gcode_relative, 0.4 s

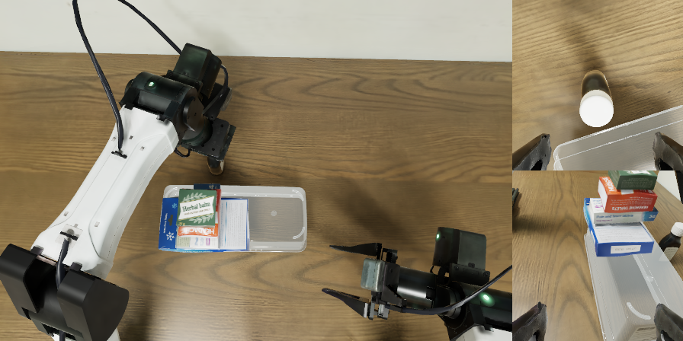R 198 -124 189, 23 92 -31, 97 -19 16, 66. L 437 105 161, 24 -9 -97, -32 -95 1, 60. Camera 160 4 765, 34 1 -94, 3 -100 0

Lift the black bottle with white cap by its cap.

T1 G91 G1 X0.0 Y0.0 Z0.0 A0.0 B0.0 C0.0 S65.5
T2 G91 G1 X5.0 Y1.7 Z-23.1 A0.1 B-0.2 C0.1 S59.6
